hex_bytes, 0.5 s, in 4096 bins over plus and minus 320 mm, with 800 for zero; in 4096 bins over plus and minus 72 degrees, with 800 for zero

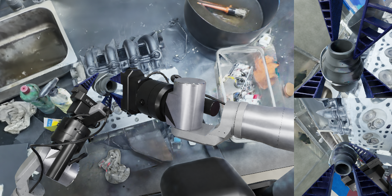R -99 675 251, -60 66 45, -2 55 -84, 42. L -134 717 280, 44 15 89, 60 68 -42, 68. Camera 1034, 0 95 30, 100 0 0

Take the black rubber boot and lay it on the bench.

8018077F280080080035B7FC8047FF7FD7FB801881
